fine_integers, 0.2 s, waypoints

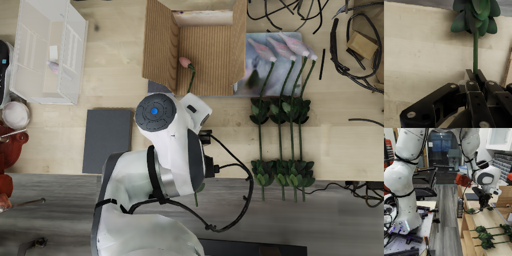R 522 128 26, -10 -1 -99, -11 99 0, 7. Camera 469 -8 865, 12 15 -98, 2 -99 -15
52161,12825,2637,1606,-30360,45,692

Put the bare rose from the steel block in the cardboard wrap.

52814,12608,2388,1587,-30523,-2,606
